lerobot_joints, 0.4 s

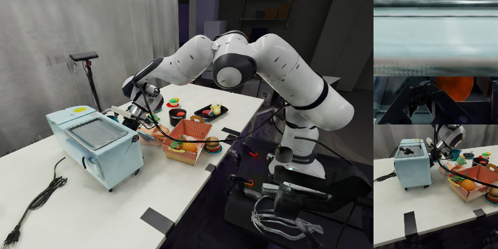R joints 27 50 -25 -87 89 117 57, 723 255 81, 17 77 -62, 98 -22 0, 64. Camera 163 689 598, 36 -78 -52, -91 -42 0
{"j1.pos": 27.3, "j2.pos": 50.4, "j3.pos": -25.4, "j4.pos": -87.1, "j5.pos": 89.0, "j6.pos": 117.2, "j7.pos": 56.6, "grip.pos": 73}

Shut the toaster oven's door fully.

{"j1.pos": 26.4, "j2.pos": 44.7, "j3.pos": -28.5, "j4.pos": -92.6, "j5.pos": 86.3, "j6.pos": 113.3, "j7.pos": 55.7, "grip.pos": 73}
